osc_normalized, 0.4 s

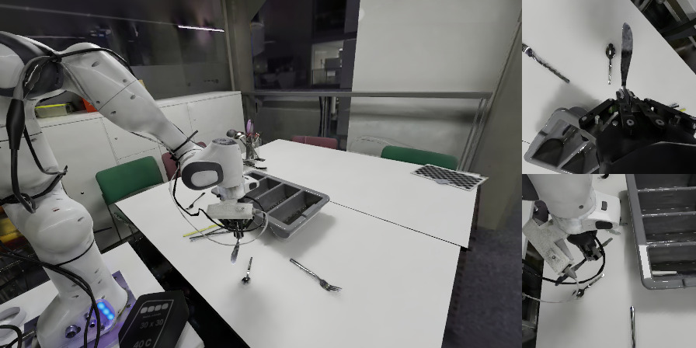R 415 -173 136, 3 2 -100, -62 78 0, 9. Camera 51 -684 650, 63 65 -42, 69 -72 -7

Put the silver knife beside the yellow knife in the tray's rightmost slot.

[0.674, -0.066, 0.128, 0.004, -0.044, -0.541, 1.00]
